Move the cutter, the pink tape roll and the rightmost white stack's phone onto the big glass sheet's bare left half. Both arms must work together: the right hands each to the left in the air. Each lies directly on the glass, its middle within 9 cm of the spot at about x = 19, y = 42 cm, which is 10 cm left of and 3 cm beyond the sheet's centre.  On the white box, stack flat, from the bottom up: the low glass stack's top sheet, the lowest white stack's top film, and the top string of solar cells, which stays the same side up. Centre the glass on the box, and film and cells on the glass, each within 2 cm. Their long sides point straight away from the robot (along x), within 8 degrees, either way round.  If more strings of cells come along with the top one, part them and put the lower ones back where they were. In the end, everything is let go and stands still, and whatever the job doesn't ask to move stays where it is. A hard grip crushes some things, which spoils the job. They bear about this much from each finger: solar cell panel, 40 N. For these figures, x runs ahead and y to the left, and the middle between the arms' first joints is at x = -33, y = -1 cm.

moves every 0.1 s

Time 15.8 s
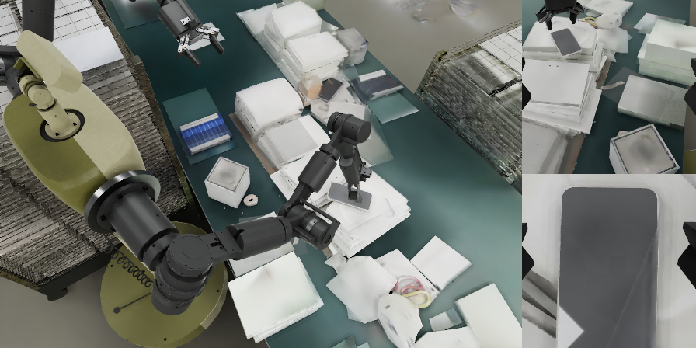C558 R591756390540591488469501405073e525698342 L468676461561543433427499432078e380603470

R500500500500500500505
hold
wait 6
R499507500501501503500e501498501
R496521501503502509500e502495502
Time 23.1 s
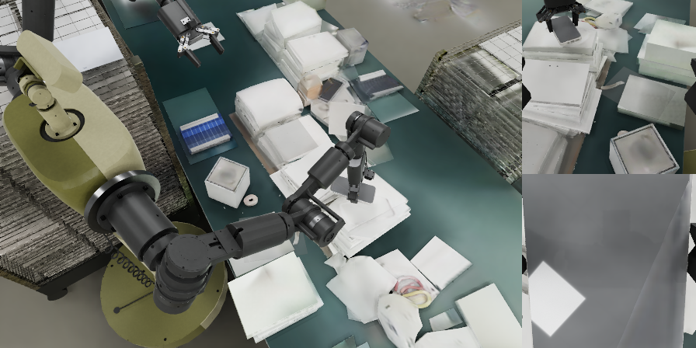C558 R587757391524597491465500406076e527692344 L468676461561543433427499432078e380603470

R501494500
R500500500
hold
hold
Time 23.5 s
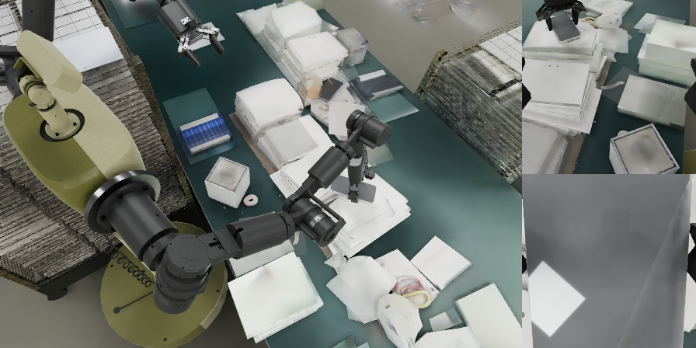C558 R587757391524597491465500406076e527691344 L468676461561543433427499432078e380603470

hold
hold
R497501504501500501490e499501501
R488504516505500502490e497503502
R476507531509501504490e495508502
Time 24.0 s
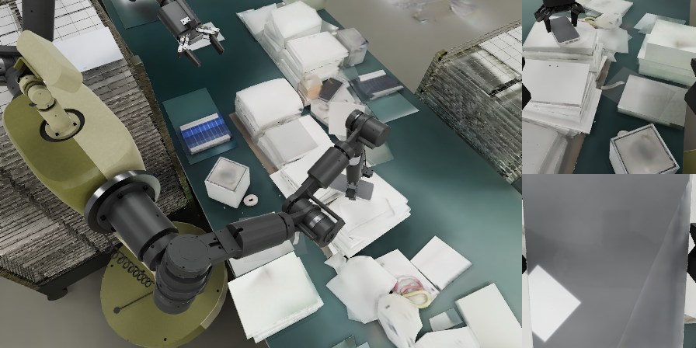C558 R584757395522598496464504407076e526693344 L468676461561543433427499432078e380603470

R463510544513501508490e491510505
R450509557517501511490e488513506
R438505565519502513490e486516506
R427498570521502516490e483518507
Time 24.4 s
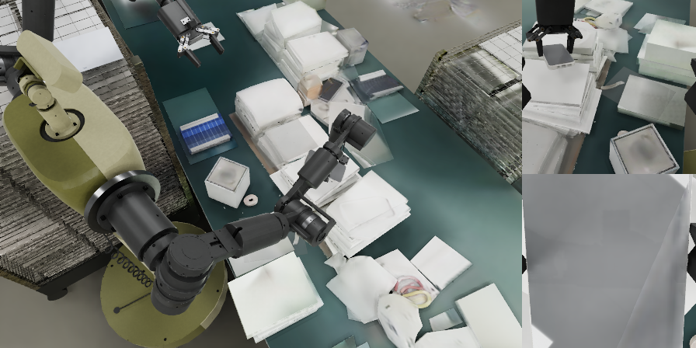C558 R561760420505598521460521411076e521698347 L468676461561543433427499432078e380603470

R419490569522503520490e481520506
R411479568523503523490e479521506
R407467564522503526490e477521506
R407455556521503528490e476520506
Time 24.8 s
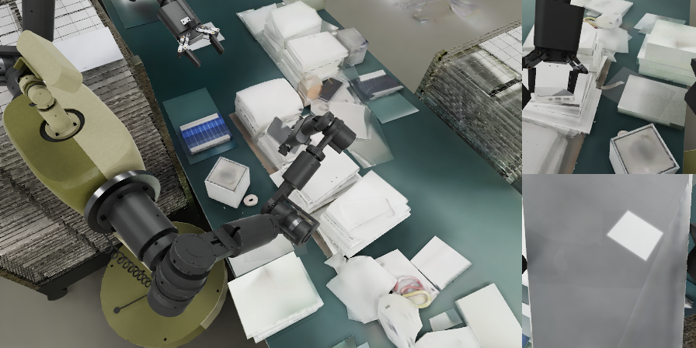C558 R523749448474582551445531423076e512707349 L468676461561543433427499432078e380603470

R411444546520503530490e476520504
R419438534518502531490e476520502
R426430525517501531490e475518502
R438430513515500529490e476516502
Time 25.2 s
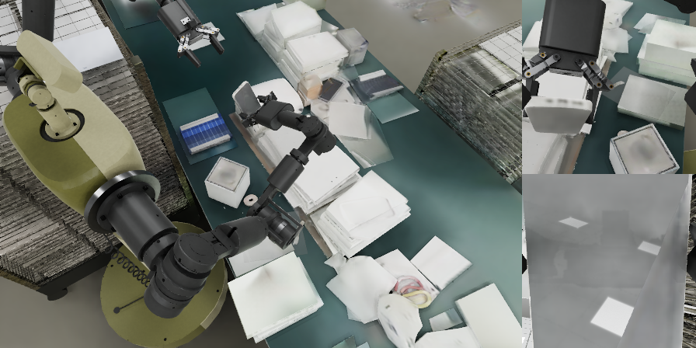C558 R490721461446547570430521432076e502714350 L468676461561543433427499432078e380603470

R447429505513499528490e477515501
R458435499511499526490e480512501
R469442495509498522490e482510500
R478452493507498518490e485507501
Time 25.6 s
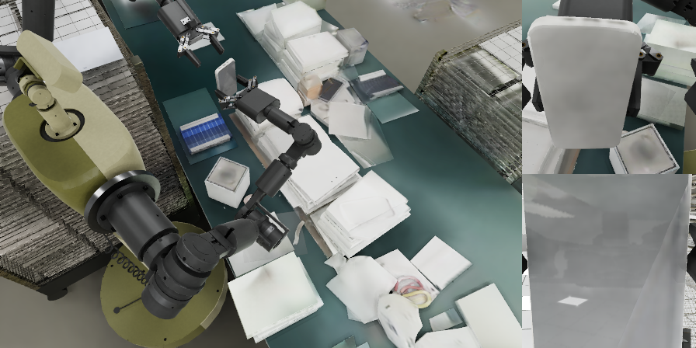C558 R475698461434518573426506433076e495719351 L468676461561543433427499432078e380603470

R485465493505498514490e489506500
R492479495504499508490e493503500
R498493498502500503490e497502500
hold
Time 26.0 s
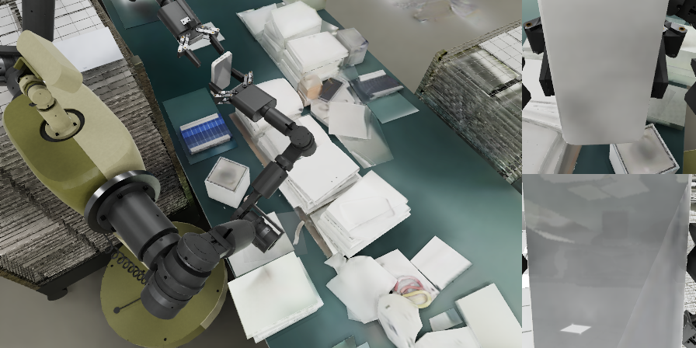C558 R471688459432505573427500432076e492721351 L468676461561543433427499432078e380603470

hold
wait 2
L506504495e504502497
L515510487502501501500e511504490
L516511486503501502500e512504487
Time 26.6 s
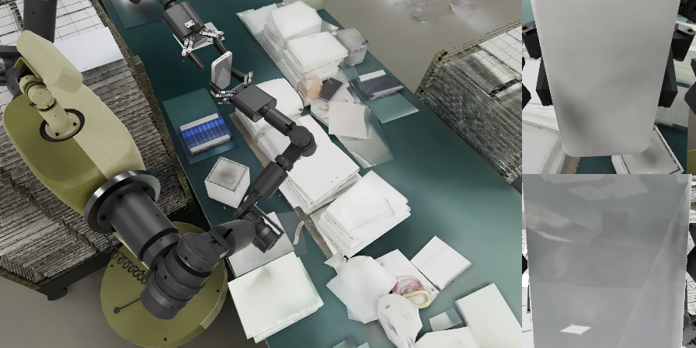C558 R471688459432505573427500432076e492721351 L471678459561543434427500432078e382603468

L508505493e505501493
L502501498
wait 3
L501501500
L502501500498499500500
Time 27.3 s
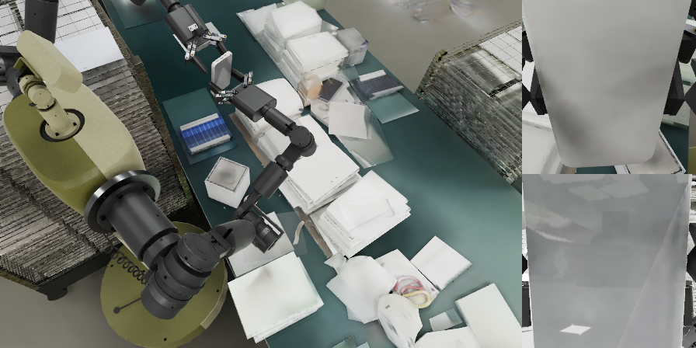C558 R471688459432505573427500432076e492721351 L473679456560545434426500432078e384604466

L502501500
L502501499
L502501499
L502501499
